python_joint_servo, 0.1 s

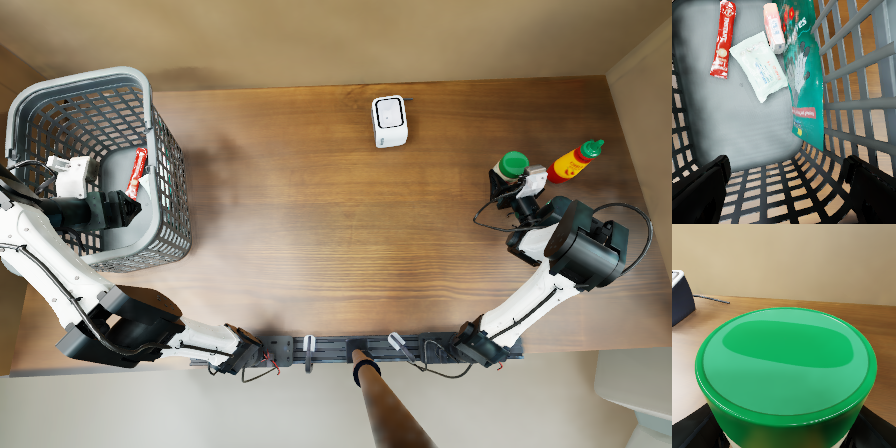R joints -36 129 44 70 -46 -10, 439 -415 53, 96 20 -18, 20 -98 0, 68. L joints 49 104 109 -85 22 43, 287 487 246, 41 -12 -91, 3 -99 15, 82. Camera 43 34 905, 29 1 -96, -2 -100 -2
right.servo_j([-0.627, 2.250, 0.761, 1.217, -0.809, -0.182])
right.gripper.move(0.068)
left.servo_j([0.857, 1.814, 1.907, -1.479, 0.390, 0.751])
left.gripper.move(0.082)

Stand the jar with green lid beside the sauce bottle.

right.servo_j([-0.652, 2.309, 0.799, 1.251, -0.738, -0.142])
right.gripper.move(0.027)
left.servo_j([0.830, 1.847, 1.841, -1.458, 0.331, 0.686])
left.gripper.move(0.083)
